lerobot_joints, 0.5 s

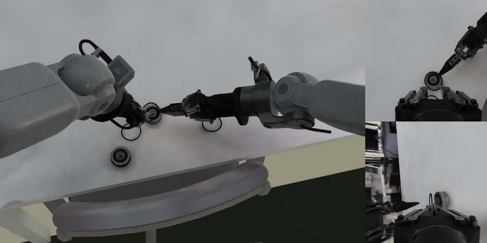R joints 1 52 -85 62 147 -26 -29, 545 -22 47, 28 86 -42, -13 -40 -91, 1. L joints -33 -74 108 -75 -97 26 7, 542 19 70, 18 -32 -93, -86 -51 0, 28. Camera 119 26 1093, 35 -8 -93, -22 -98 0
{"right_j1.pos": 1.3, "right_j2.pos": 52.0, "right_j3.pos": -85.1, "right_j4.pos": 62.0, "right_j5.pos": 146.9, "right_j6.pos": -25.7, "right_j7.pos": -28.9, "right_grip.pos": 1, "left_j1.pos": -32.8, "left_j2.pos": -74.3, "left_j3.pos": 108.4, "left_j4.pos": -75.3, "left_j5.pos": -97.3, "left_j6.pos": 25.5, "left_j7.pos": 6.8, "left_grip.pos": 31}

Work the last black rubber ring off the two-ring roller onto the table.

{"right_j1.pos": 1.6, "right_j2.pos": 51.8, "right_j3.pos": -84.9, "right_j4.pos": 62.5, "right_j5.pos": 147.2, "right_j6.pos": -25.5, "right_j7.pos": -28.4, "right_grip.pos": 0, "left_j1.pos": -33.3, "left_j2.pos": -74.2, "left_j3.pos": 108.3, "left_j4.pos": -75.6, "left_j5.pos": -97.5, "left_j6.pos": 25.3, "left_j7.pos": 6.8, "left_grip.pos": 32}
